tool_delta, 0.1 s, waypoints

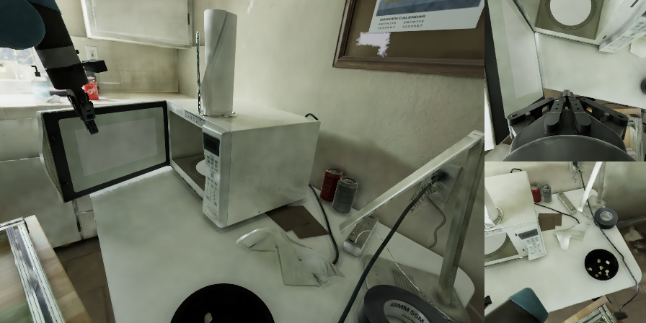R -396 184 628, 16 97 15, 72 -1 -69, 1. Camera 471, 3 38 93, 100 -7 0

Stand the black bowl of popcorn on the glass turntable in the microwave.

R515606529486512518540
